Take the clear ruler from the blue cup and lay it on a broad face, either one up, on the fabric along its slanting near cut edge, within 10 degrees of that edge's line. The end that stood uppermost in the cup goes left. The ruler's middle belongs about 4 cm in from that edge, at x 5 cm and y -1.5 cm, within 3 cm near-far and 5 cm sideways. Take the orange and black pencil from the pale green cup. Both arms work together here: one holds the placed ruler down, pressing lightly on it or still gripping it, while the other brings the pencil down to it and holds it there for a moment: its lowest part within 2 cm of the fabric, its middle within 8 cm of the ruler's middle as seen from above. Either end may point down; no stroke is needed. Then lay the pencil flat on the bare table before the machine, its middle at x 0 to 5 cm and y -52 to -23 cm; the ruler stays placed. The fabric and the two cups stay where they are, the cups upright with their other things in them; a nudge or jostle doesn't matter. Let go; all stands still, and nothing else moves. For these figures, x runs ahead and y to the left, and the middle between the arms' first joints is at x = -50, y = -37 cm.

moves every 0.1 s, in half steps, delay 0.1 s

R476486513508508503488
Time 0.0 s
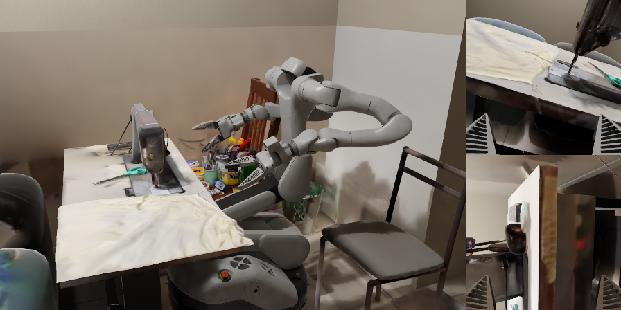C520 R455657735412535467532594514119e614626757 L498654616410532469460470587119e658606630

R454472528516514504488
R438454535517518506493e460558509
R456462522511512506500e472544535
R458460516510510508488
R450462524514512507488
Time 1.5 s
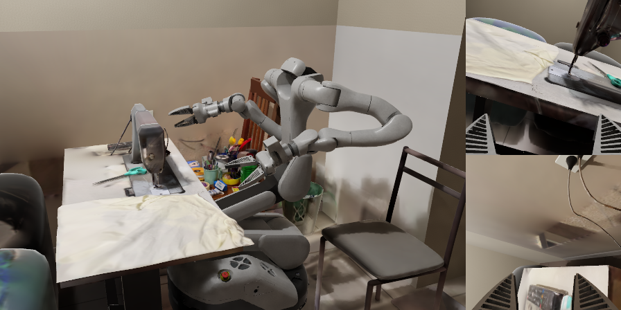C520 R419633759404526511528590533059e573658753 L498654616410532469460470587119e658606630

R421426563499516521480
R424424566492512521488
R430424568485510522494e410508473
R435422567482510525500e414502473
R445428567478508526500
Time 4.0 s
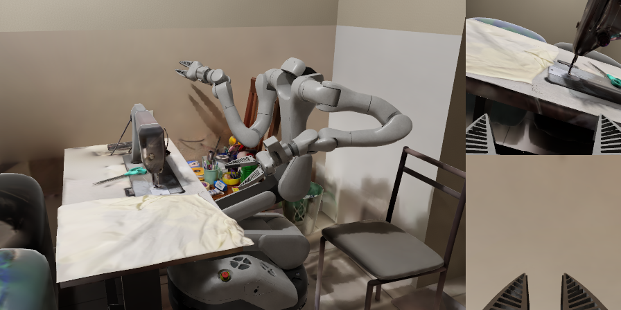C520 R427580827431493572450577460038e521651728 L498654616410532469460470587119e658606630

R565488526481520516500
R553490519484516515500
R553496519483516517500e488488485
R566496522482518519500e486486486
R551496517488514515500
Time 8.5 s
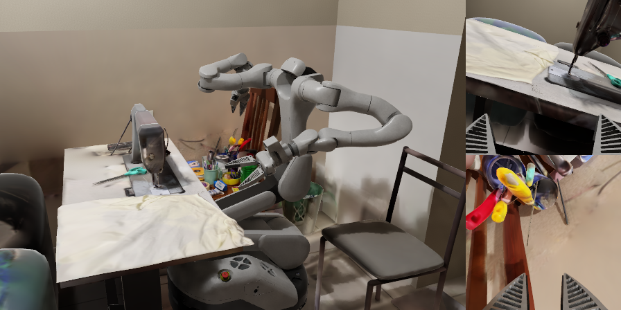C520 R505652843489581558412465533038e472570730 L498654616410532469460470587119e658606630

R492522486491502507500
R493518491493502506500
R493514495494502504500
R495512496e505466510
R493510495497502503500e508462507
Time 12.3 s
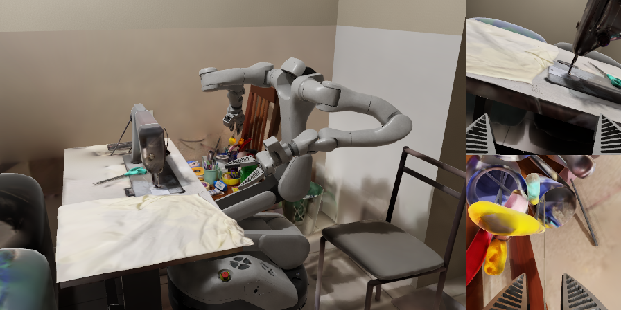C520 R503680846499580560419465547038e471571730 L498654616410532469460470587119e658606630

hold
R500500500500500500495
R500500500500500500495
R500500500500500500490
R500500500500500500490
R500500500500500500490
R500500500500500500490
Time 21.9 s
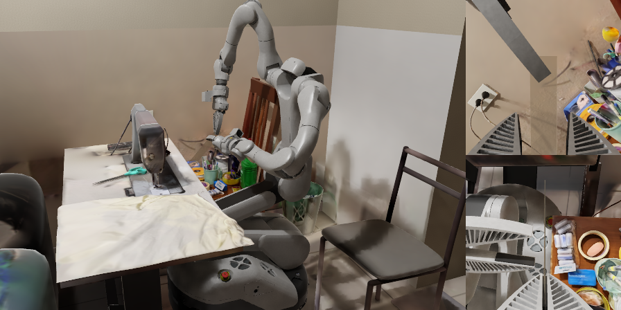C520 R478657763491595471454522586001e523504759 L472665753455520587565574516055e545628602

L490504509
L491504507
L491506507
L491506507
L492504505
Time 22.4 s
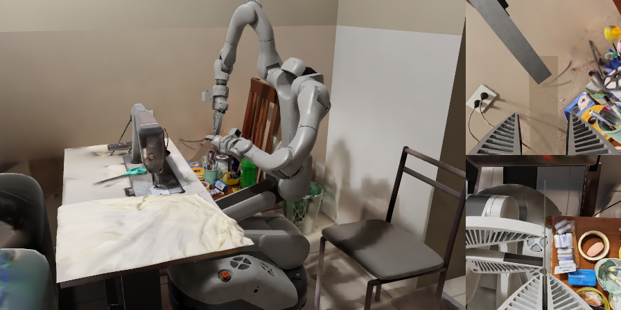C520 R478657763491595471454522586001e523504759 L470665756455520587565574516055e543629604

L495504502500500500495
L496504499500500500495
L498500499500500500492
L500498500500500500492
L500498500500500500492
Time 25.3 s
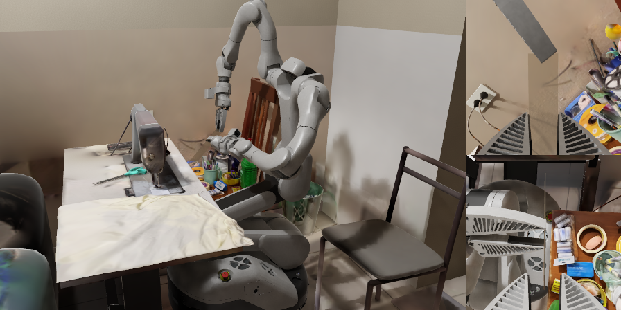C520 R484652768492596472454522586034e531502761 L469666757455521587565574516032e541628605

R504478536 L551474517470512502500
R495490524 L536474511478510502500
R495496524e510502536 L534474511479510505500
R496498535e507502543 L548476514469514503500
R490500533499494502500 L558464517466518505500
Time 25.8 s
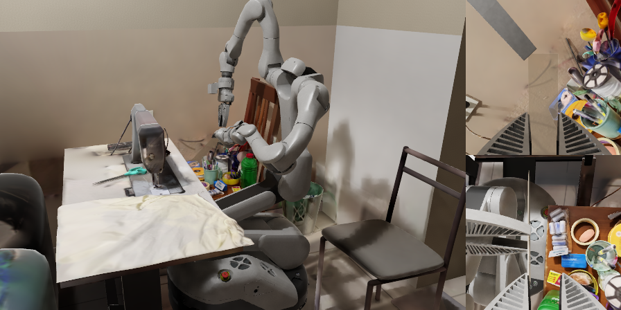C520 R485649776492595471454522586034e537501768 L481662759464541584565575492032e534621606

R490506522499488502500 L553460513466518506500
R492510516499486502500 L547468505467516509500
R494514517500486500500 L542470501468516512500e435428542
R492516516500486500500 L533476493469516514500
R492518516500486500500 L522474487470516517500
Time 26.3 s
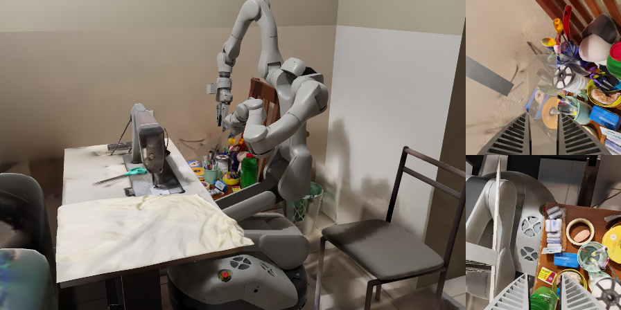C520 R484651780494595471445521581034e534503775 L492656760471560574559573464031e520606613

R494518515497486501495 L509480471471514521500
R494518515497486501495 L501486462472514524500
R493520514500486500495 L487494448475514527500
R493520514500486500500e469512514 L477496440477514532500
R493518512500486500500 L472502432480512531500
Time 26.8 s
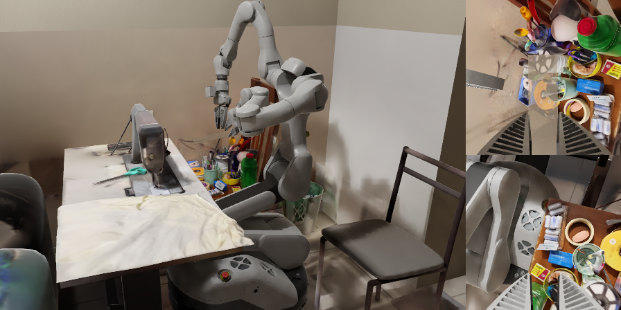C520 R483655784498595470435522573029e529505782 L493653751467570563540571442031e514587615

R495516513500486500500 L468502431481512529500
R497512509500490500500 L473502445485508522500
R495512507500492500500 L473500445488508521500
R495514507500490500500 L472504436487510523500
R493514506500490500500 L469504433487510523500
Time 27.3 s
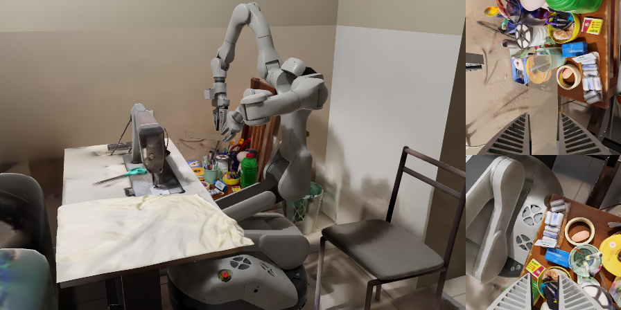C520 R482659786501595470427522565028e524508785 L486654734456570556517568429031e521574606

R493514506500490500495 L469502433488510521500
R493514506500490500495 L470502431488510521500
R494514504499490502500 L469504427488510521500e563492444
R497510503 L479502452493506514500e545500464
R495510502499496502500 L484504451491506512500
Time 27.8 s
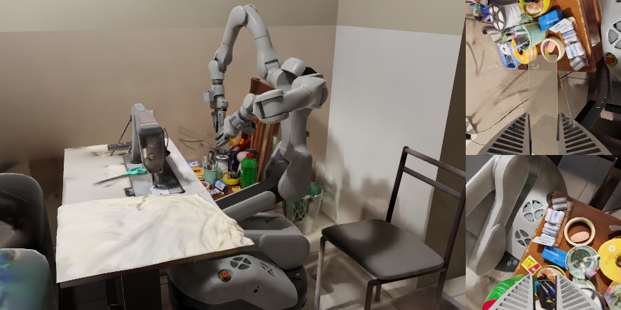C520 R480662787503595470422521559023e520510788 L479655719448567553501562422031e534569594

R494514504501494503500 L484502441488510515500
R493516506501490503500 L478502426487512517500
R497510503501492503500 L482502446491508512500
R495510502501494503500 L485502443488508508500
R496514500501492503500 L488500434486512510500
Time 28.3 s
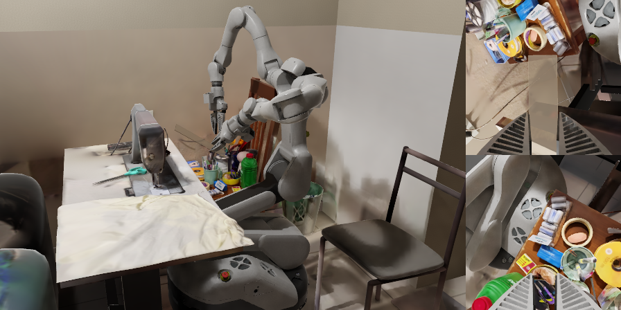C520 R479665789503596471419519555023e519512790 L476656707446566552489556418031e547567587

R494518500501492503500 L482498421485512512500e586498470
R494512500 L487498444491508507500e559506479
R496512500499494502500 L496500443488510504500
R493514502501490503500 L501500434483514505500
R492516499501490503500e477510498 L496494419483516506500
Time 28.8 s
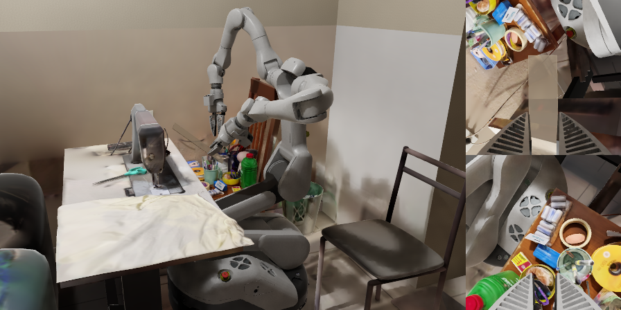C520 R478668789502596473415516550023e516514791 L474656691447568550476545414031e563565582

R496512500499494502500 L497496445488510504500
R497512501499494502500 L500496442487510501500
R495516502501492503500 L505492434485514501500
R493518502501492503500 L503490418480516501500
R494512498 L501494445487510501500
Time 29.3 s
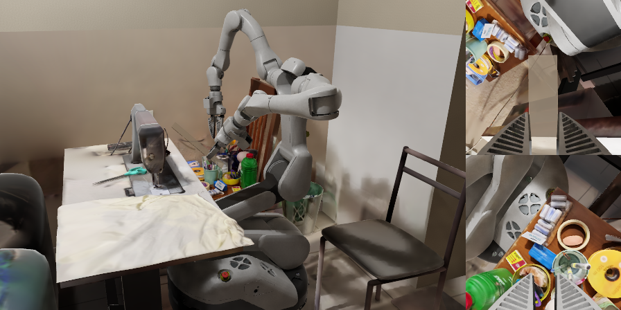C520 R476672790502596473411514544023e513515792 L474654675452573548465534413031e573562581

R494512498501494503500 L506494444487510500500
R494514500501492503500 L512492434484514498500
R494516500501490503500 L509490418480516497500
R496512500501494503500 L506494444486512497500
R494512498501494503495 L508496443486512497500
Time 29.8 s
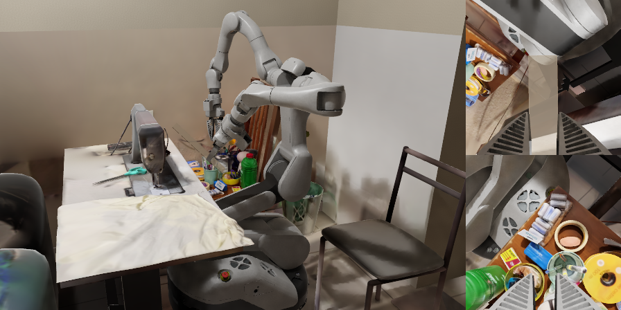C520 R475675790501597475409511539023e511517793 L476652661457579544456524414031e578559581

R494514498501492503495 L514494435482514496500
R494518500499490502500 L515492420479516494500
R496512500 L511494447484510496500
R496512499499494502500e484508496 L511496447487510495500
R494514498501492503500e483508494 L514496433483514494500
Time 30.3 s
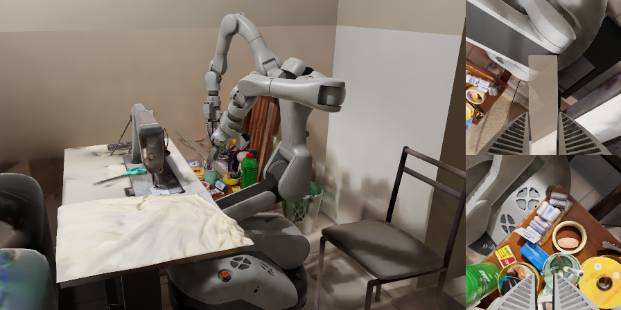C520 R473677790501597475406510534018e509519794 L478651648464585538447515416031e579556582

R494518500503492503500 L515496420479514494500
R496512500501494503500 L511498447487508495500
R497512501500494500500 L509498448487508495500
R493516502501492503500 L509498431482510496500
R494518500501492503500 L511496423481510495500
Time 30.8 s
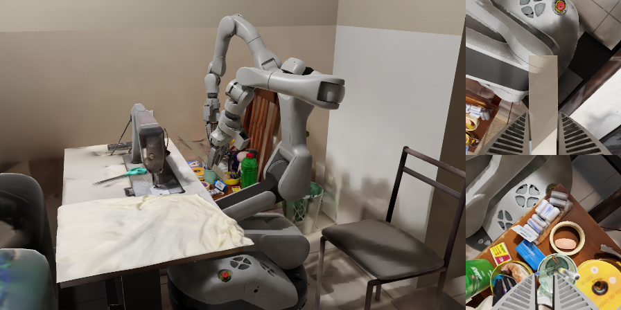C520 R471681790500597477404506527018e506521794 L481650631471591528438504422031e578554583

R498512499 L510496450489506496500
R496512499499494502500 L508500450489506496500
R494514500501490503500 L506504432484508496500
R494518498501490503500 L505502423482508496500
R496512499 L503498452490506498500
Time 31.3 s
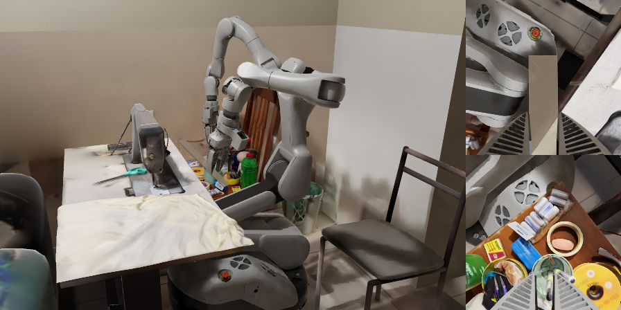C520 R470684790500598478402504521018e503524795 L482650615476595517432496427031e579553583

R498512499499494502500 L498498452489506500500e505478508
R494514500501492503500 L498502435485506499500e504474508
R494518500501492503500e482512496 L486484422482508502500
R497514501 L491488450489506502500
R500514500499494502500 L497498452489504500500
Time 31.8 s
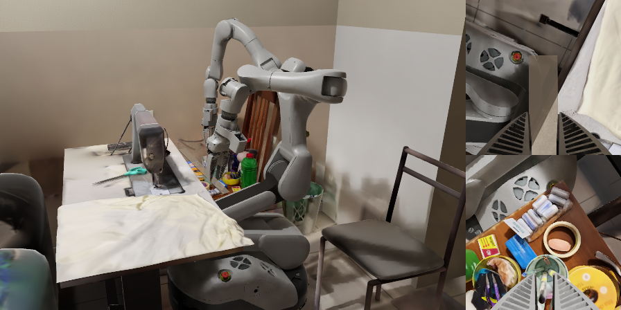C520 R469687791499598479401502516018e501526795 L482651602477597509428489431031e579550584

R498516499501492503500 L496504435485506499500e501480509
R496518499501492503500 L496506424485506499500e498474510
R499512502502494501500 L488488446489504502500
R499516504500496500495 L488490446488504504500
R497522501500498500495 L493502433485506501500
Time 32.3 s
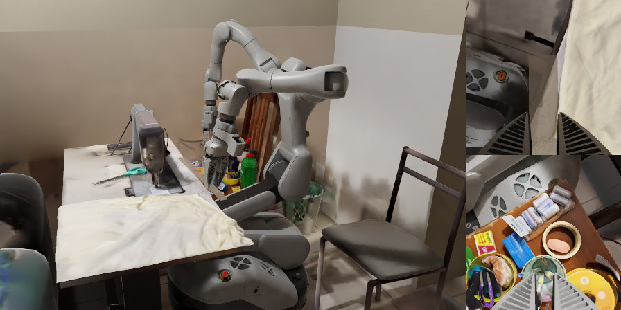C520 R468691791498598479400500510016e499529796 L481652587478597498425482437031e579546586

R499528502 L495506426485506499500e491476512
R501520503 L495502449489504500500e490468515
R503520503 L486490450489502502500
R501522503 L490496447489504502500
R503522503 L496504443487504500500
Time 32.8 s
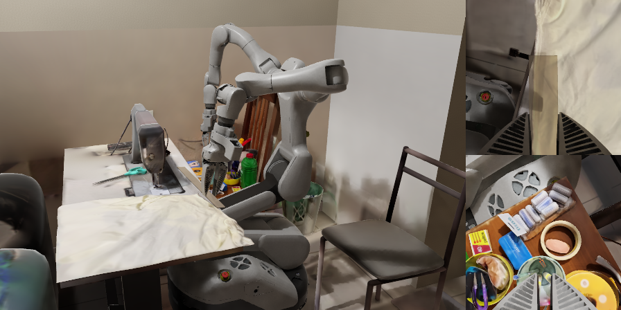C520 R467695790498598479400500510013e496532797 L480653574478597490422476442031e577542588

R503518503e485512494 L497504456492502499500e490480511
R503514503e486510493 L499502463492502499500e487478512
R502510501 L496496471493502502500
R498512499 L495502483
R499514497 L497512490
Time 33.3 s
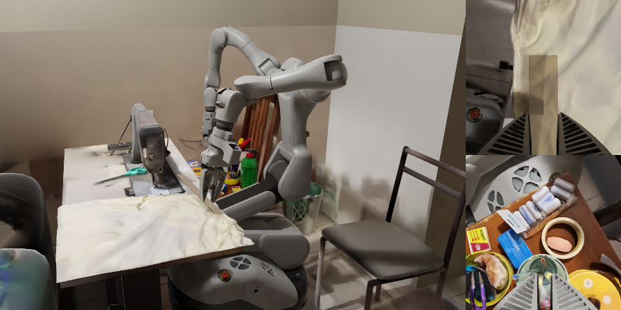C520 R467699791498598479400500509013e494535797 L479655566477596484421472445031e575540589

R500516500 L498516493
R501514503 L500514496e488496504
R501512503 L498512495e488494504
R502512501 L500510496
R501512503 L499510497
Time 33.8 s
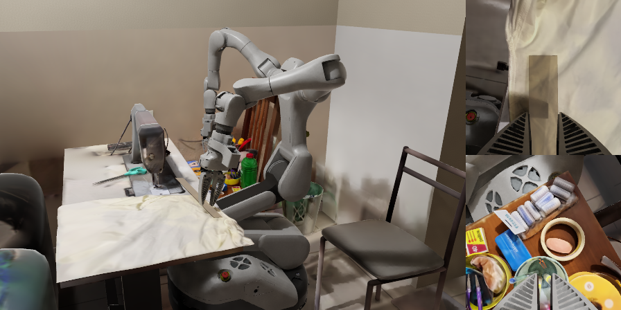C520 R467702790498598479400500510013e492537798 L478657565477596484421472446031e574540589

R501510503 L503512499
R501506503 L503506499
R501504503 L502504501
L502504501
hold
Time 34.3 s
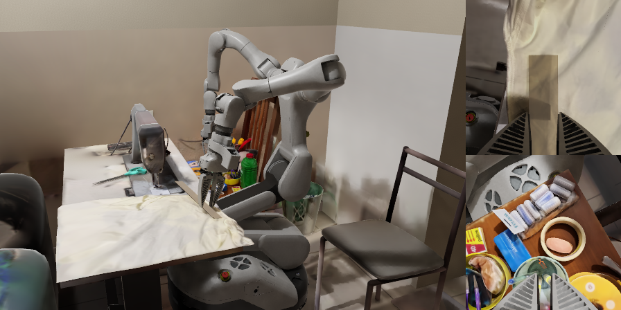C520 R467703791498598479400500510013e492538798 L478659565477596484421472446031e573540589

hold
hold
hold
R503504499 L501502498500498500514
R503508499 L501502498500498500514
R505510498500498500500 L501500498500500500510
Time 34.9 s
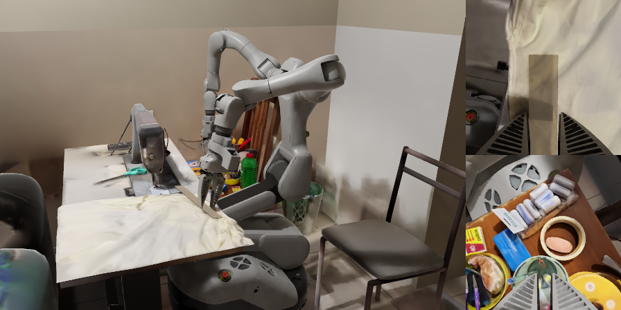C520 R467704791498598479400500510013e491539798 L478659565477596484421472445042e573541589

R505510498
R503510497 L501502498
R503510499
R503510499
R503510499 L500500500
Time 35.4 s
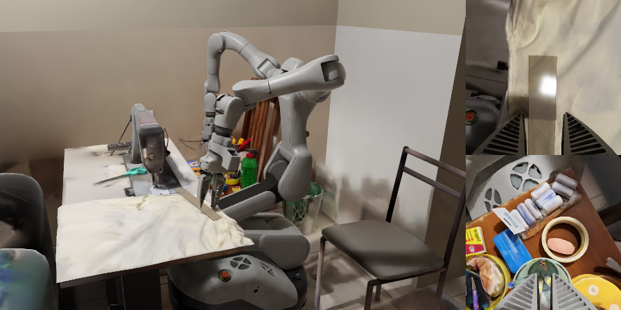C520 R468706790498598479400500509013e491541799 L478659565477596484421472445044e573541589

R504510500
R504510500 L500498500
R503510497
R503510499
R503510499 L500496500
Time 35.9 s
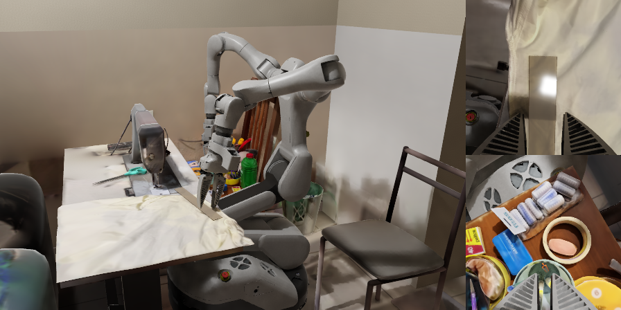C520 R468709789498598479400500509013e490543799 L478659565477596484421472445044e573541589

R503510499 L500496500
R503510499 L498496499
R503510499 L500496500
R501510498e490508492 L500494500
R501510498e490508492 L500494500
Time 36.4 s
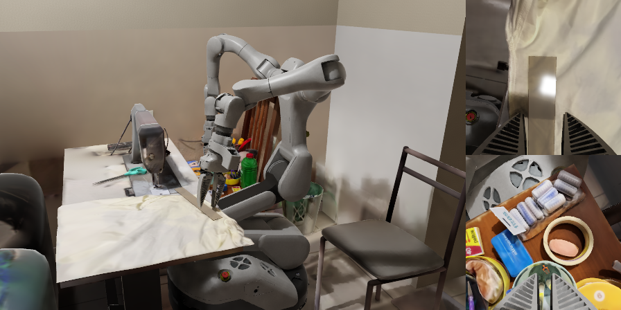C520 R469711789498598479400500509013e489545799 L478658565477596484421472445044e573540589

R499510497 L500496500500500500495
R499510497 L500498500500500500495
R500510496 L500498500500500500492
R500510496 L500498500500500500492
R500510500 L500498500498500499492
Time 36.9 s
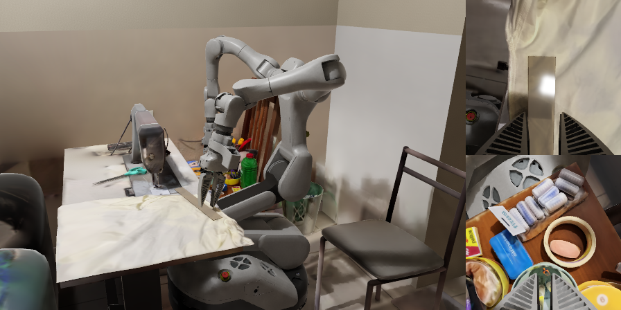C520 R468714788498598479400500508013e487547799 L478658565477596484421472445032e574540589

R500508500 L500498500498500499492
R501508498 L500500500500500500492
R499510497 L501500498500498500492
R500510500 L501500498500498500492
R500508500 L500500500500500500492
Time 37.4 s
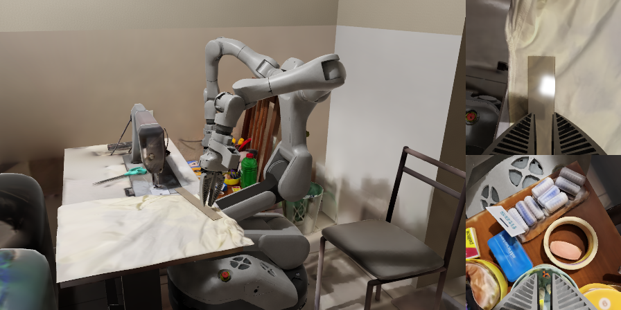C520 R468716788498598479400500508013e486549799 L478658565477596484421472445017e573540589

R500508500 L497500501500500500495
R498510499
R500510500
R500510500 L502504501
R500510500 L502508501
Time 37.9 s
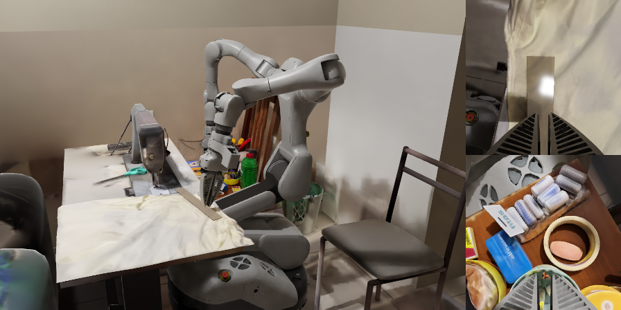C520 R468718787498598479400500508013e485551800 L478658564477596484421472445010e573540589

R500506500 L504512501
L506514502
L506514502
L506514502
L506516502
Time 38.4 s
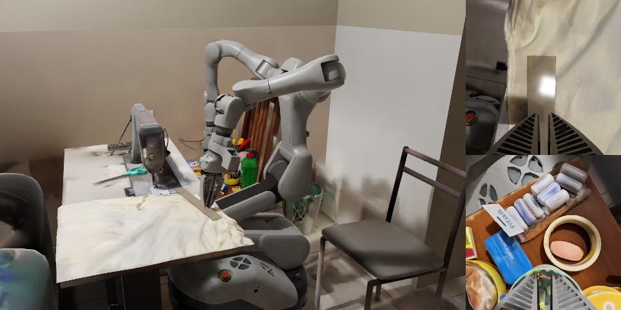C520 R468719787498598479400500509013e485552800 L478660565477596484421472445010e573541589

L506516502
L508516501
L500500500
L500500500
L501500503
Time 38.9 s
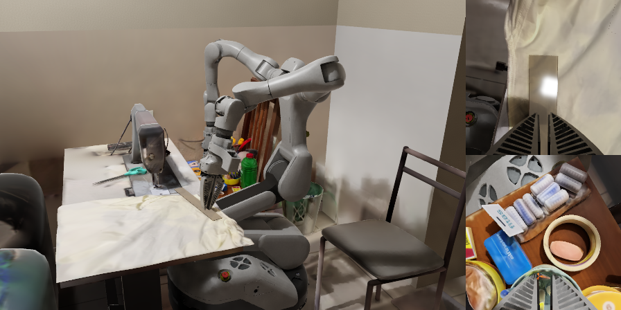C520 R468719787498598479400500509013e485552800 L478661564477596483422471445010e573541589

L500500504
L502500505
L501502503
L501502503
R502500501500488500500 L501502503
R503500503500474500500 L502502505
R500506500500482500495 L500502504
R500512496500494500495
